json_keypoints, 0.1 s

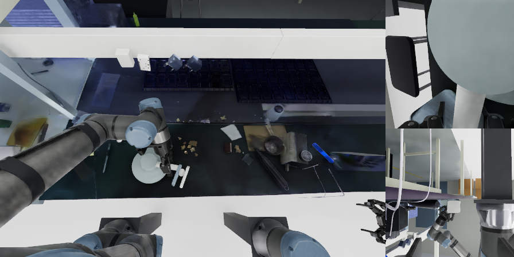R 84 -660 48, 22 96 -19, -97 23 -1, 88. L 264 105 56, -59 -16 -79, 80 0 -60, 40. Camera 149 13 746, 42 -1 -91, 0 -100 1
{"right": {"points": [57.5, -774.5, 71.0, 136.8, -671.9, 48.8, 32.0, -647.5, 48.0]}, "left": {"points": [335.1, 124.7, 150.7, 288.3, 105.3, 37.9, 240.3, 105.5, 73.6]}}

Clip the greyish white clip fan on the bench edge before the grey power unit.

{"right": {"points": [57.5, -774.5, 70.9, 136.8, -671.9, 48.7, 32.0, -647.5, 47.8]}, "left": {"points": [335.0, 124.7, 175.8, 272.4, 105.4, 74.7, 256.4, 105.4, 86.6]}}
